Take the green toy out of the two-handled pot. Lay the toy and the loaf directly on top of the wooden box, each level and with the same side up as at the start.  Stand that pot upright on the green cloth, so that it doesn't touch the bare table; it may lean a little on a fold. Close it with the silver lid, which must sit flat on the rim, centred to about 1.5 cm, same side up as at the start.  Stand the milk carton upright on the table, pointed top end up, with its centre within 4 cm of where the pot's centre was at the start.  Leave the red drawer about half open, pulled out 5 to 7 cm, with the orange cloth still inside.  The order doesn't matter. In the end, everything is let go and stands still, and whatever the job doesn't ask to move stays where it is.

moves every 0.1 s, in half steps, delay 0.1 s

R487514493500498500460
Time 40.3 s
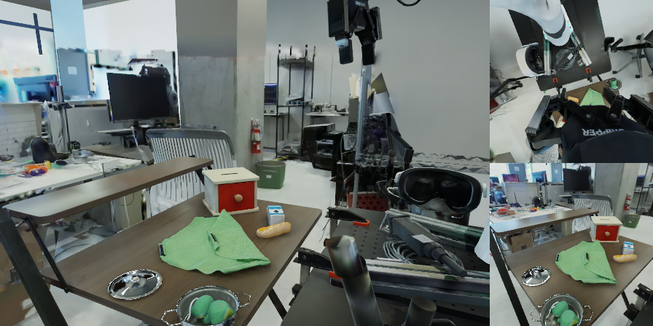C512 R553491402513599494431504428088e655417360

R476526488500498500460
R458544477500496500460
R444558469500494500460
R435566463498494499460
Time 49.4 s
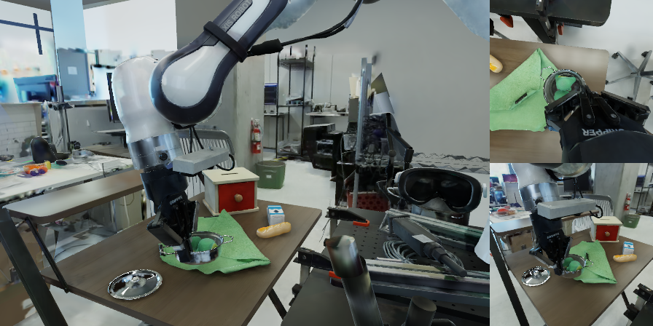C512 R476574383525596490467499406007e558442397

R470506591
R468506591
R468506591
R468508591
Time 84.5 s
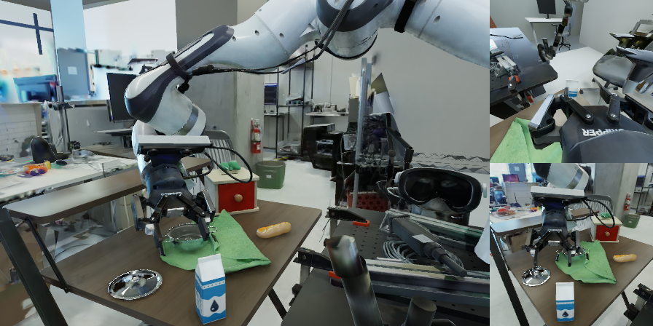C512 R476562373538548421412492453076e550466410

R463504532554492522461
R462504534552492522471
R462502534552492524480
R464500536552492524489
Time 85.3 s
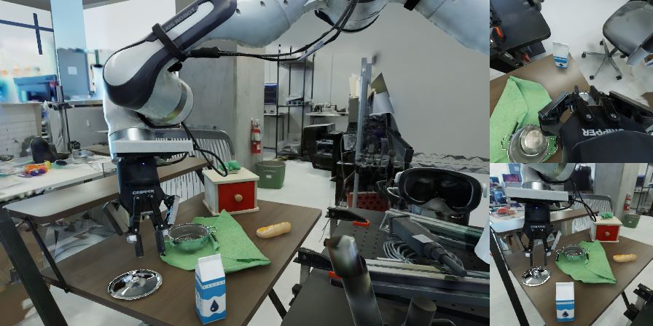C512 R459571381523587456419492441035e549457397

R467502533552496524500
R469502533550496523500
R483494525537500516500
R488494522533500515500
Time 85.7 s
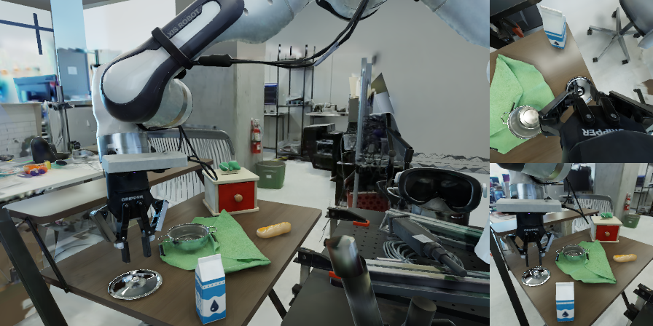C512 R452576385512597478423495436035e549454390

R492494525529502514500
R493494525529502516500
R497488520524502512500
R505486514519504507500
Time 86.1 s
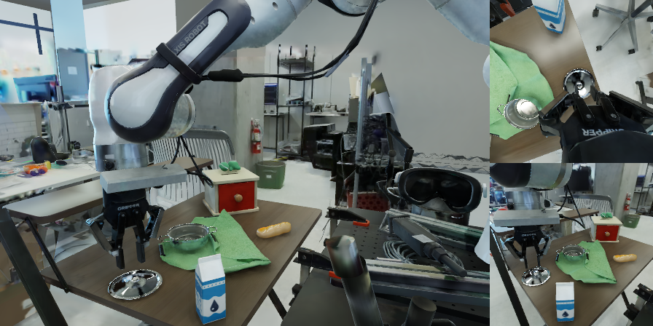C512 R448580387504600491425497434035e549454386

R508484510514504504500
R508486510512506503500
R508488510510506503500
R506492508510506503500
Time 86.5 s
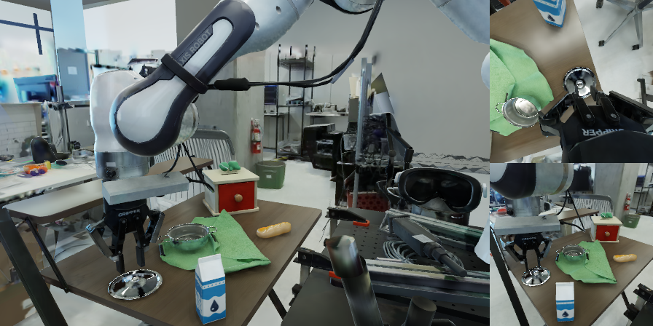C512 R448582388502600496426498433035e549454384

R506490508510506503500
R504486507508506502500
R502484507508506502500
R502480507506506502500
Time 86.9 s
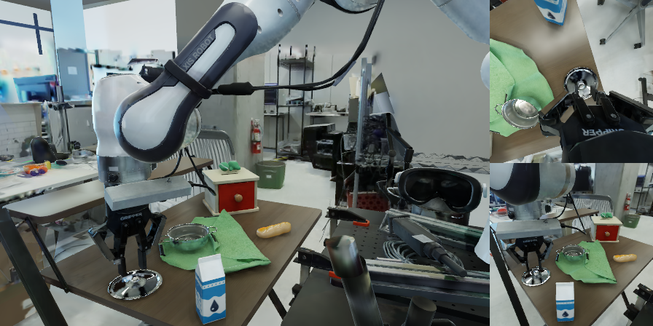C512 R448583388501600497426499433035e549454383

R502480507506506502500
R502480507506506500500
R503480505504504499500
R504480501
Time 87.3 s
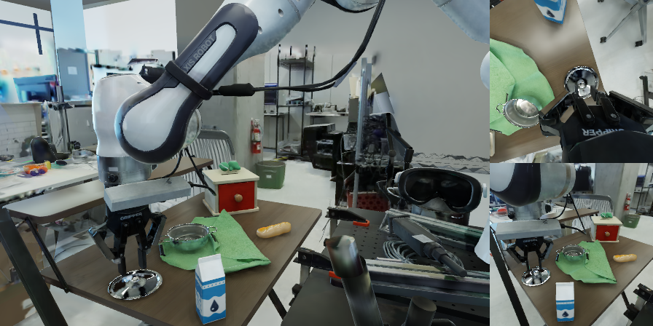C512 R448583389500600499425500434035e549454383

R506484500
R508490500
R510496501
R508500500
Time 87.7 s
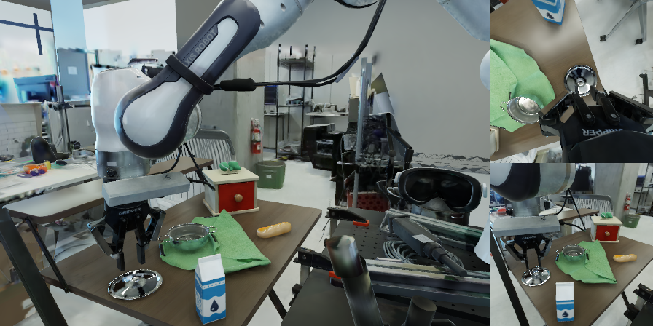C512 R448580389499600500424500435035e549452382

R504502499
hold
hold
hold
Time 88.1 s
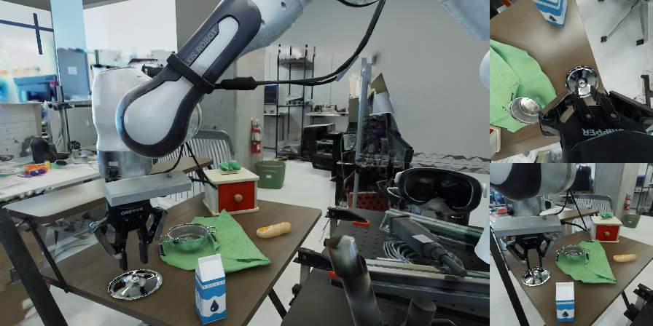C512 R449580389501600500424501435035e550452382

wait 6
R496516501
R498530501
R498544501
R496552501
R491552502
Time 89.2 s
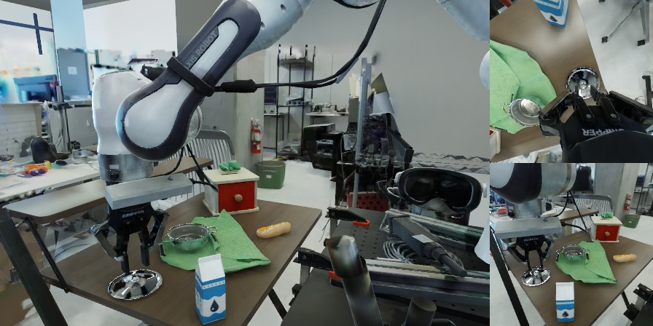C512 R450583389502600500424502435035e549453382

R487546503
R483534502500500506500
R481524501500500506500
R481516501500500506500
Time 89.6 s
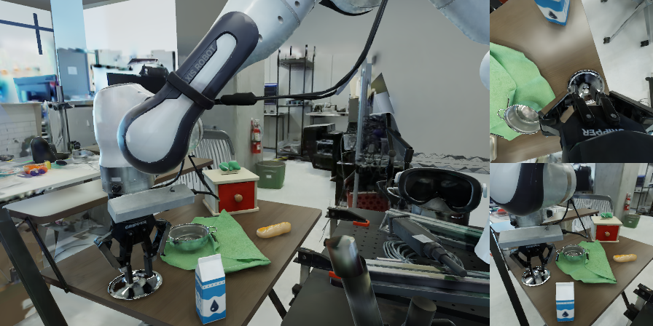C512 R451587389503600500424503435035e548456382

R481514501500500506500
R483514502500500506464
R485514502500500506464
R487514501499500504468
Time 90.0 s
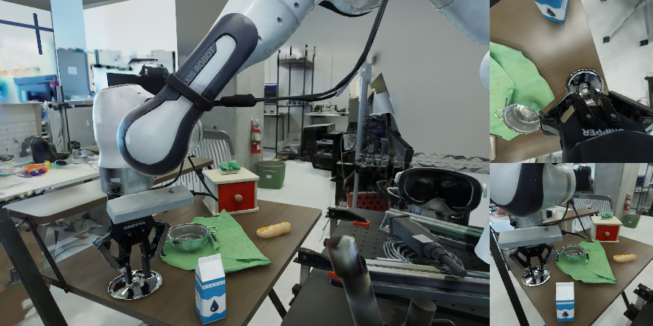C512 R450588389502600500424502435027e548456382

R491510502499500502477
R496508501499500502483
R498508501499500502483
R500508500500500500483
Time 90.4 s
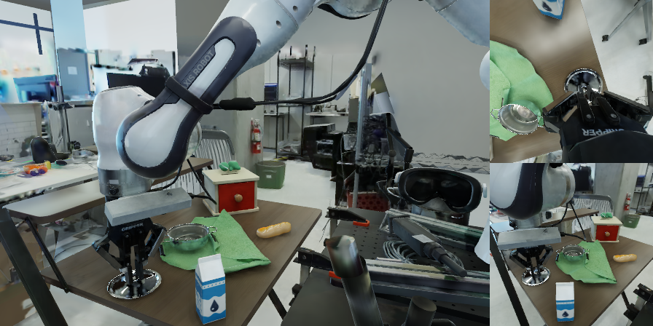C512 R448588389500600500424501435017e547457382

R502508501
R504508501
R504508501
R504508501
R504486501
R504462501
R506436508
R511408515
R524396535
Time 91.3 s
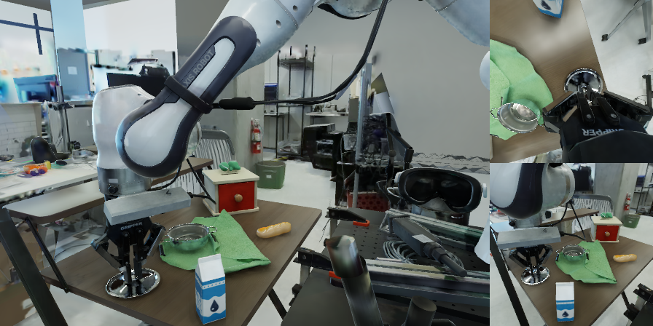C512 R447587389499600501424500435017e548456383

R540394554
R560410571
R572428581498498493490
R579446585498496493490
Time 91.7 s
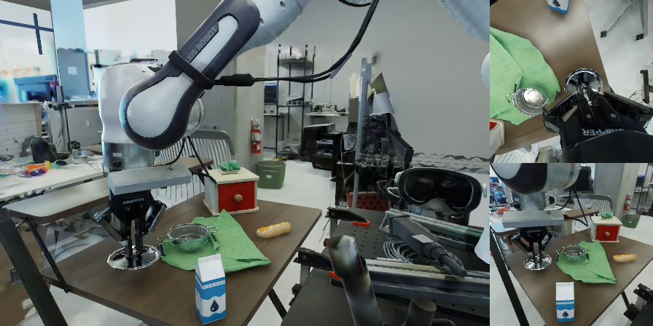C512 R448577397498600501423499436017e550451386

R580458583498496493490
R577462578499496496490
R573464577
R569466576
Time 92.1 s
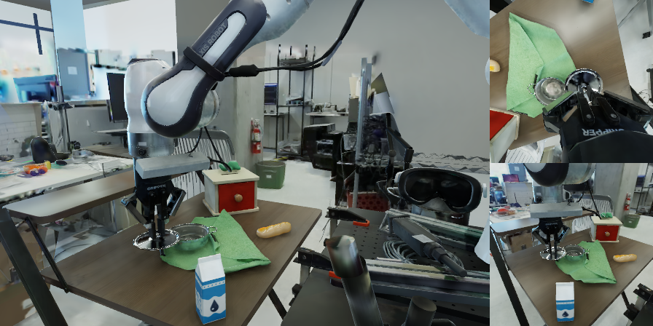C512 R455575412500600501423501436017e554446391

R566466571
R555466549
R548472539
R544476530
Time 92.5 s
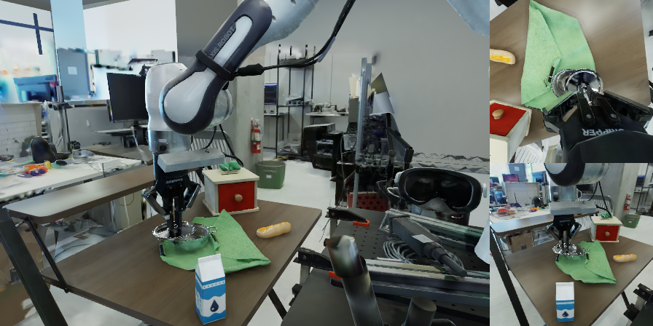C512 R461575423500600501423501436017e556444396

R541480527
R537480526
R531478516
R527480509
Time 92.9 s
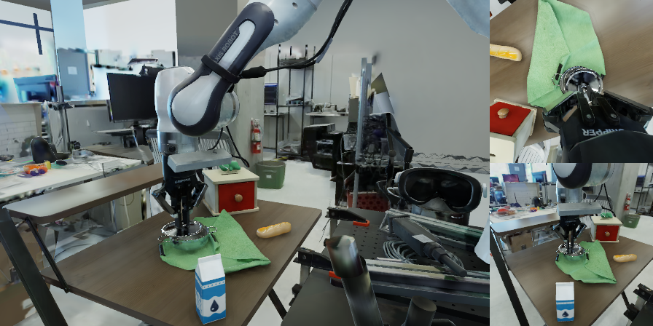C512 R465577428501600501423501436017e557444398

R522484502
R519488497
R517492496
R515496498
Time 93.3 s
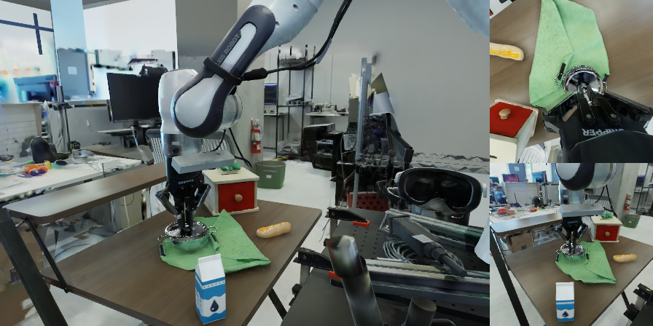C512 R466578430501600501423501436017e557444399

R515498500
R512494501
R512488501
R513488499
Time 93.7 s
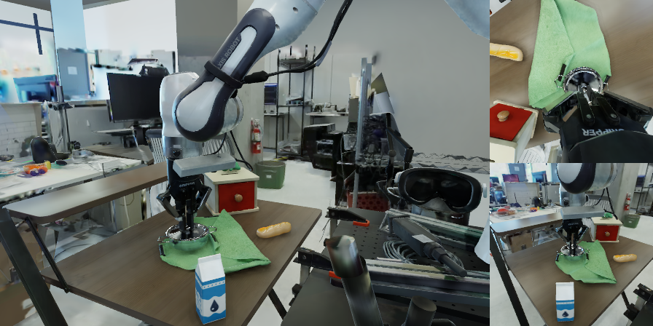C512 R466579430501600501423501436017e557444399

R513488499
R511488499
R511488499
R511488499
R511488499
R511488497
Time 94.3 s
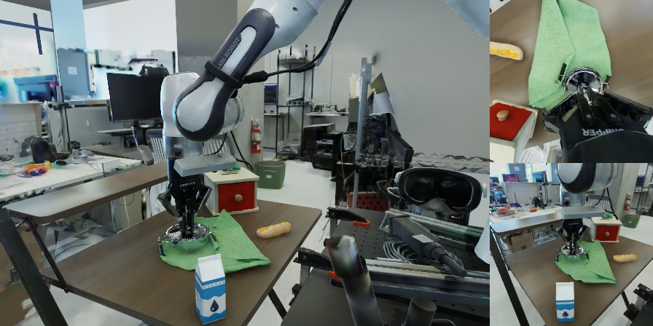C512 R466579430500600501424501435017e557444399

R509488496
R503488495
R499490496
R497494497
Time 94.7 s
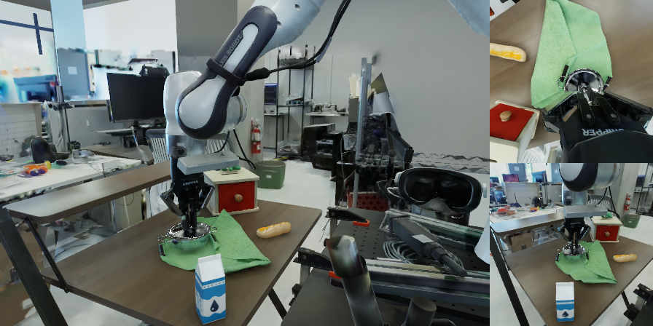C512 R468579430500600500424501435017e558443399

R497498497
hold
hold
hold
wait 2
